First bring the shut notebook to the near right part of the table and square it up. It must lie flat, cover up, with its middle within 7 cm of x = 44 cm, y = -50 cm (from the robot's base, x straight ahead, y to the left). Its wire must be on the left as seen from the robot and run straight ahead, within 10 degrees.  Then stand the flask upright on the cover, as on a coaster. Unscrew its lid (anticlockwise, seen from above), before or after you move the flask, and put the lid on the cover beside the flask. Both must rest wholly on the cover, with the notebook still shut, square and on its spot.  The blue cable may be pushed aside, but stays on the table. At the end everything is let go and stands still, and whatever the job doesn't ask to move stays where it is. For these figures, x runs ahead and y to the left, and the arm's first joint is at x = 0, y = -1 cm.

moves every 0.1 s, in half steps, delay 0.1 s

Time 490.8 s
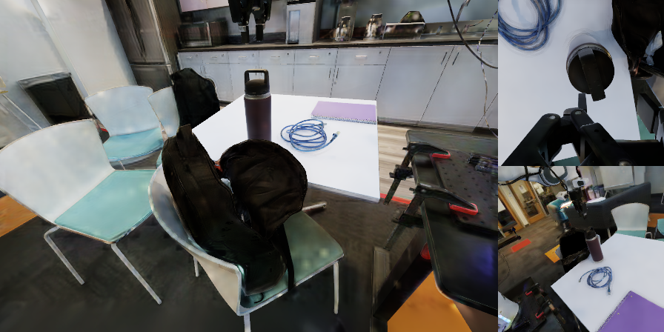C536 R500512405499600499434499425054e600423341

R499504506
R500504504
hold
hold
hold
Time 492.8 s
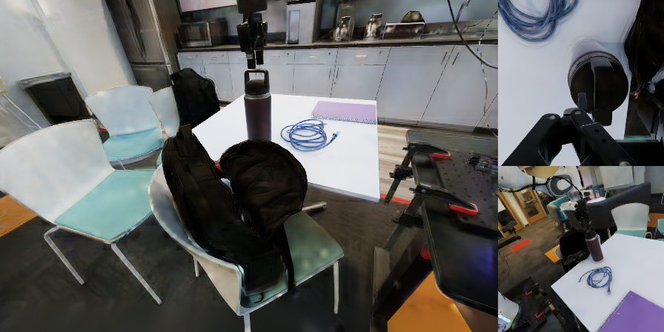C536 R501528406502600499457500410055e596426343

R498528504502496505500
R498526504500496504500
R498526504499496506500
R497526503499496506500
R497522503501496507500
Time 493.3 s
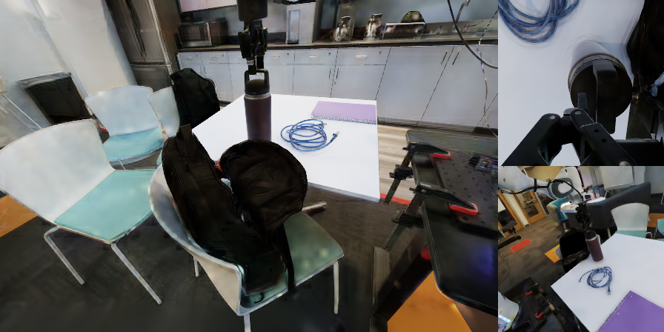C536 R502531406503600499458501409055e595427343

R495516502501496507500
R496512500499496506500
R496508500499496506500
R497508501499496506500
R497508501499496506460
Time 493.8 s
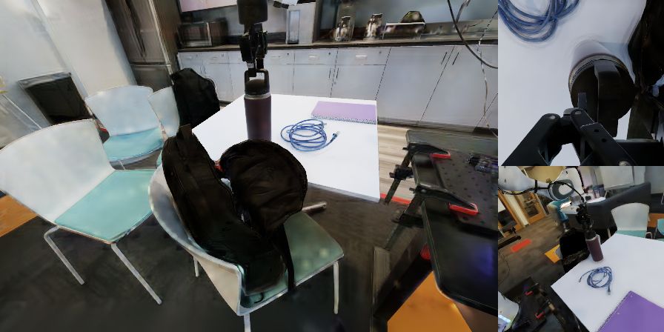C536 R501533406502600500458501409055e595428343

R498506499499498506460
R499504497498498504460
R501500498499500502460
R501498498499500502468
R501496498500500500477
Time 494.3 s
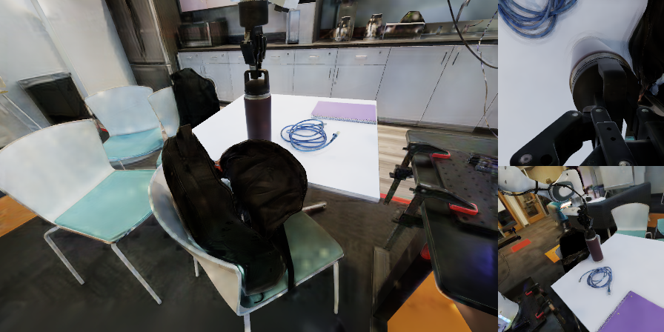C536 R501534407500600500460500409022e595428344

R500496496500500500479
R500496496500500500479
R500496496500500500479
R500496496
R500496496
R502496496
R501496498
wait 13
R501474503
R501452503
R505420503500508500490
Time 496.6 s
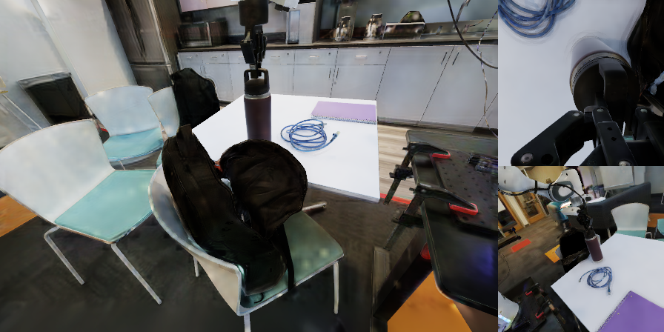C536 R501533406500600500460499408021e596427343

R509394504501516498490
R535382520500524496490
R559380534502530496490
R578414547502530496490
R589448550503528495490
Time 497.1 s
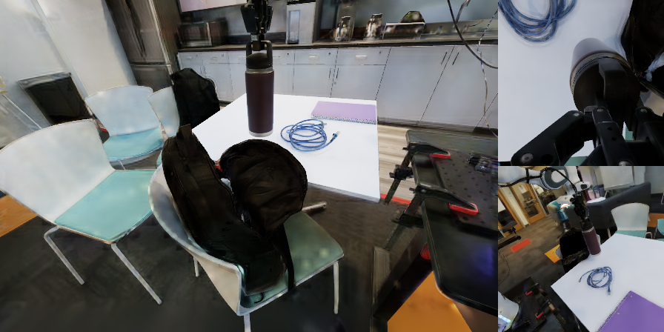C536 R505515408498600499449498414021e603422342

R595480548501526494490
R572498531501518494490
R570504530500516496490
R571502533502518496490
R578498540501520498490
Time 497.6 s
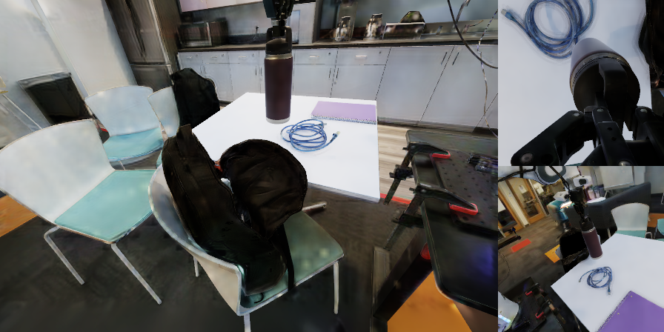C536 R520510416499600499437498422021e611418342

R561496535503516499490
R564494538504516500490
R568494540504518500490
R574496545504522500490
R558496537504516500490
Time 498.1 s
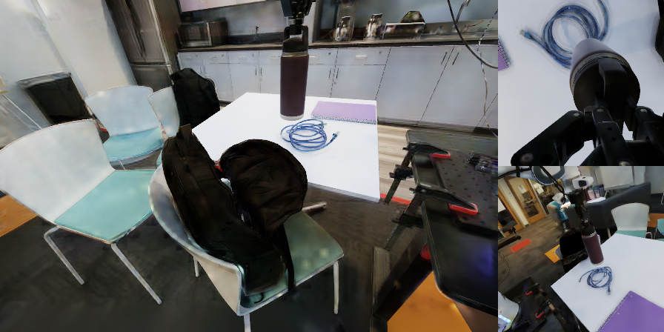C536 R533511423500600498429498430021e617416342

R563496540504516500490
R565494541504518500490
R573494547504522500490
R559494540504516500490
R562494542507516499490
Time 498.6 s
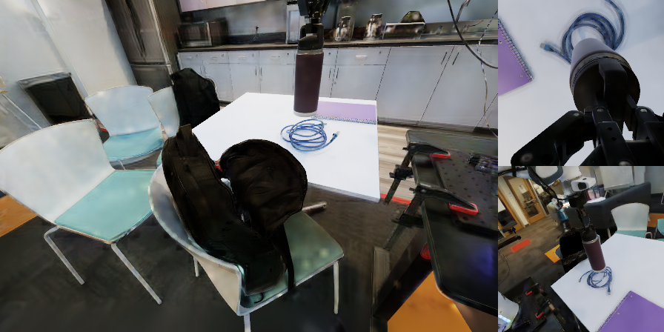C536 R546511429500600497421498439021e623414343

R565494545507518499490
R572494549505522498490
R557492539504516500490
R561492544504516500490
R565492545504518500490
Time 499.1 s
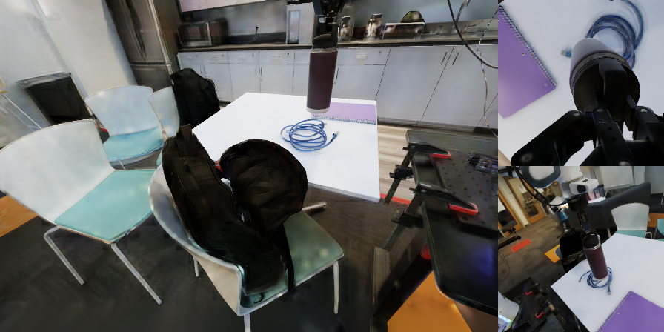C536 R559511436500600497415498448021e627413343

R573492551507520499490
R558492542507516499490
R561492544505516498490
R565492545505518498490
R573492551505522498490
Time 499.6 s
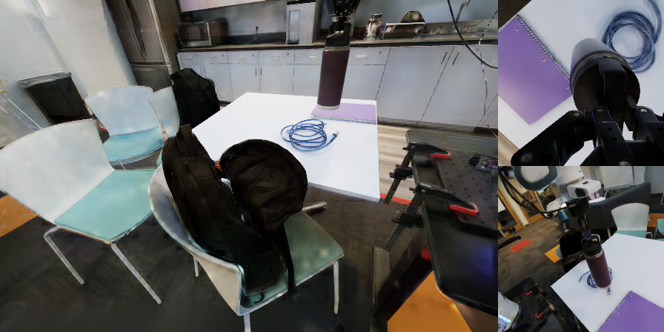C536 R572512442499600497410498457021e630413344

R559492545505516498490
R562492546505518498490
R563494549505518498490
R572494553505520498490
R556494546505516498490
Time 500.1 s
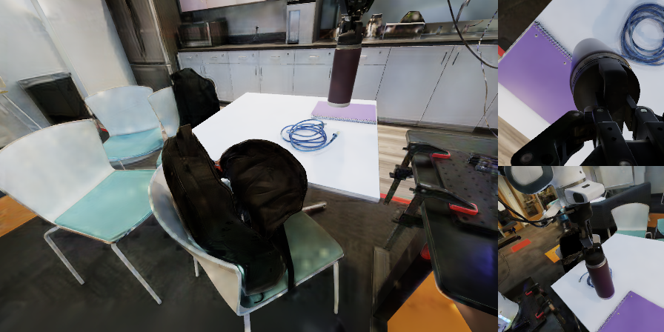C536 R585512449499600497405498468021e632413345

R559498549505518498490
R562502553505518498490
R570506559505520498490
R553506553505516498490
R556514556503518497490
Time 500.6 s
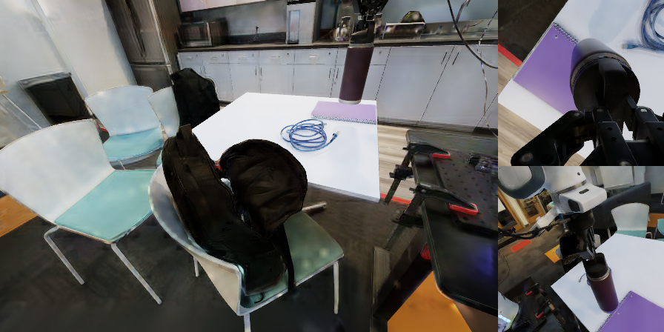C536 R598513455499600498402499479021e634413346

R555520558503518499490
R561524563503520497490
R548518557503514497490
R540524556504512495490
R531526552503510497490
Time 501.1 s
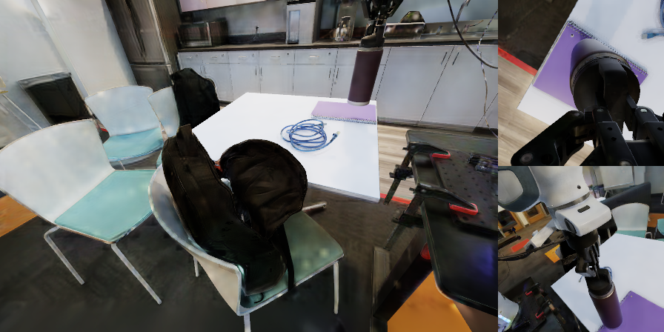C536 R610518460498600498400498492021e633414349

R525526551503510497490
R524526548503508497490
R519518544504504495490
R514516542504502495490
R508512539
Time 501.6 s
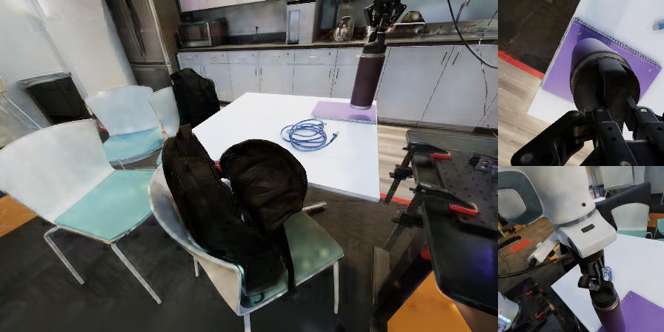C536 R614523462499600498400499499021e631415352

R507512536
R507514536
R508514535503496497490
R508516535503496497490
R506510531505496498490
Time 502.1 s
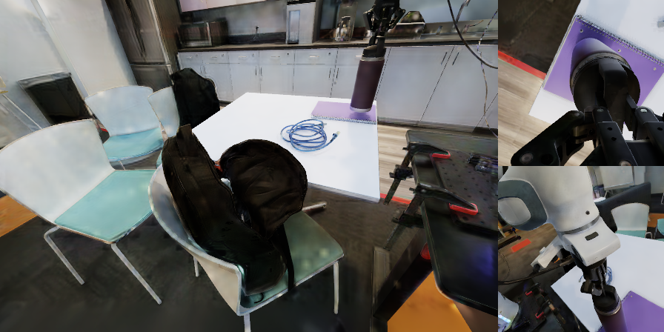C536 R615526464499600498400499500021e629416354

R504504530505496498490
R503500528
R501498527
R502498525
R502498525
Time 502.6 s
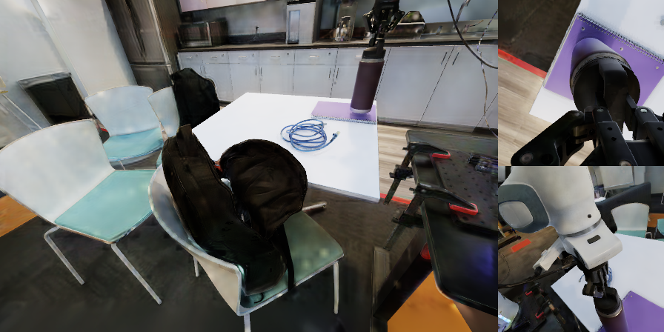C536 R616527465499600499400499500021e628417354

R503500523
R501500518
R499500513
R498500508
R497498503
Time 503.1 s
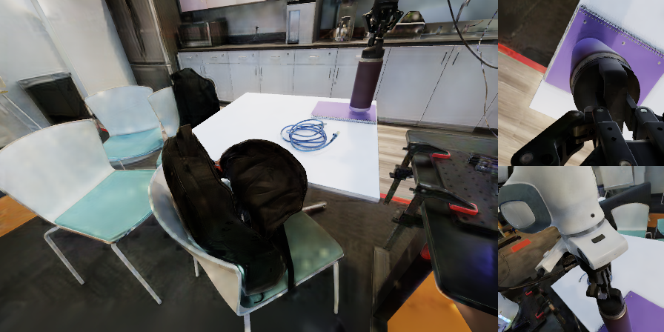C536 R616527467500600500400500498021e627417356

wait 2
R502498496
R502498496
R500498496
R500498496
R498498495
R498498495
R500498496
R496506494
R494512495
R494520495
R496528494
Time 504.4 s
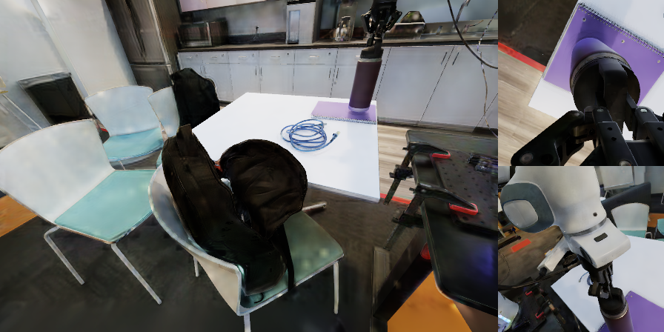C536 R615528468500600500400500498021e626418356

R500534496
R503536499
R505528503
R504522506
R504514506
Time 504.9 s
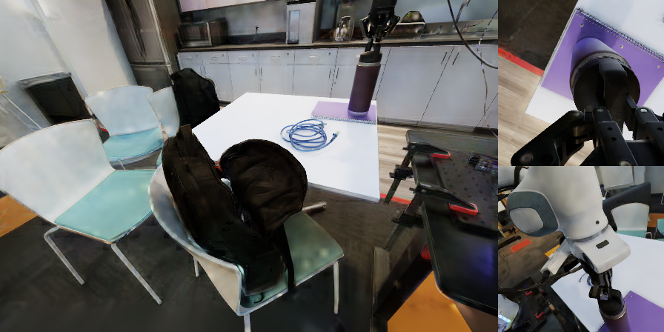C536 R614531467500600498400500498021e625418357

R504514506
R504514506503452499490
R504514506503404499490
R505514504503374499490
R505514503503398499490
R507514499501390498490
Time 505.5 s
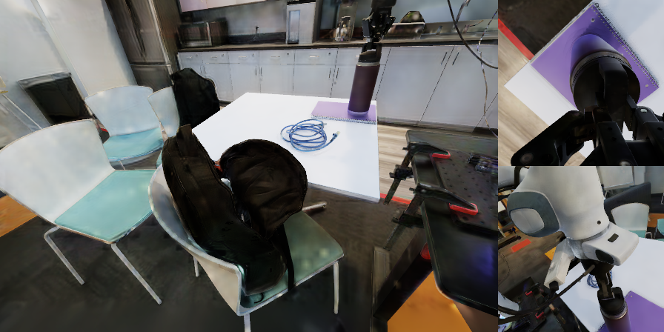C536 R614531468499600499410499457021e626419358

R506516496502374496490
R507516494502354496490
R508516493502350496490
R510516492500388496490
R511516490501384494490
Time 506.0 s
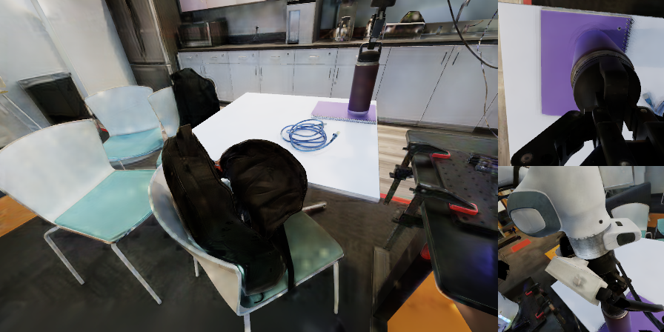C536 R614531469497600501470500405021e628419359

R511516490499370493490
R509516489501354494490
R509516489500350496490
R509518489498388495490
R506518487498386495490
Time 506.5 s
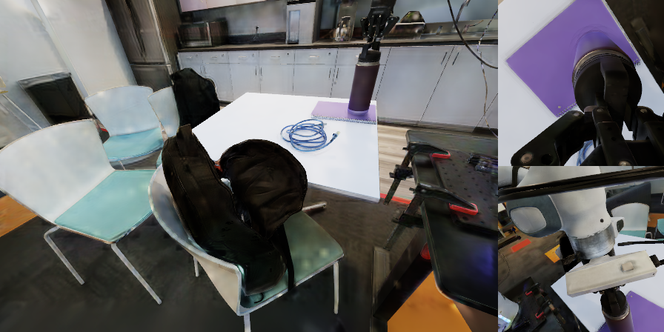C536 R614531469498600501551502414021e630419359

R504516486498372495490
R503518484498354495490
R507518481496392494490
R507516479495436496490
R507508481495468496490
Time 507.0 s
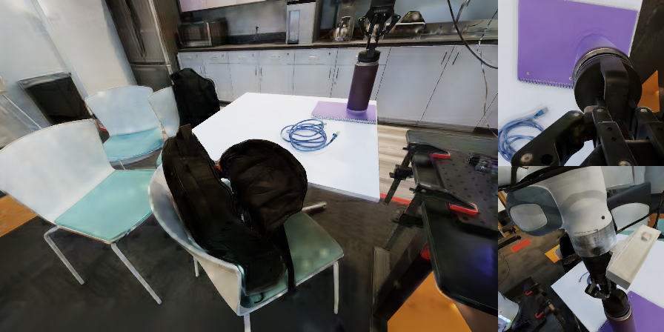C536 R614530470498600502596502471021e631418359

R505500480495484496490
R505488480495492496490
R505476480495496496490
R505462480495498496490
R504452482
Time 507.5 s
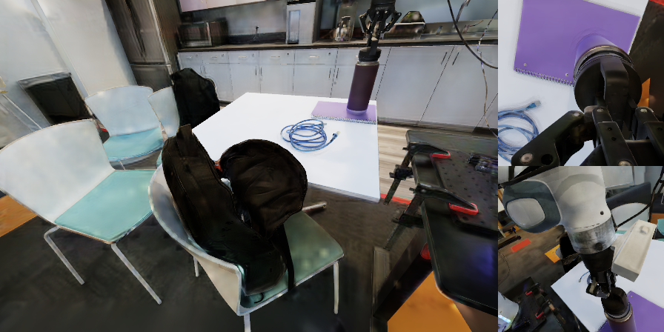C536 R614527470498600501598502480021e631418358

R506466483
R506484483e516494490
R506502483e511496496
R508510484495502496490
R509512484495502496490
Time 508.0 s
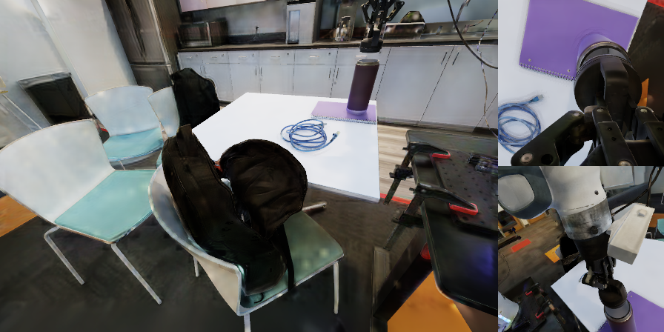C536 R614520469498600502598502482021e634417356

R509512484495502496490
R506512487
R502510490
R502508492
R502504496
